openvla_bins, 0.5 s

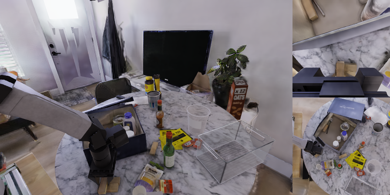R -161 320 536, -6 76 65, 100 4 5, 36. Camera 554, -6 -89 -45

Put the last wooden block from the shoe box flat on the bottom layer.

117 70 128 133 118 124 128
